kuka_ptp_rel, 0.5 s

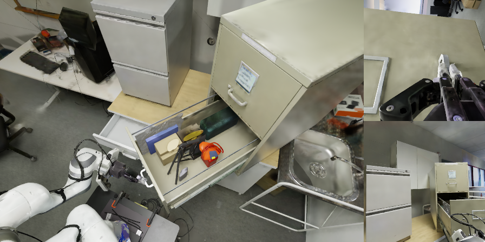R joints -15 -39 58 -164 -43 92 36, 266 -76 221, 6 -100 -6, -7 5 -100, 10. Camera 109 -350 1113, 51 24 -83, 42 -91 0

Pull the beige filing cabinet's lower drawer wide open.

PTP_REL {A1 1.47, A2 0.02, A3 -0.35, A4 -0.15, A5 0.60, A6 -0.94, A7 0.12}
GRIP(0.4)
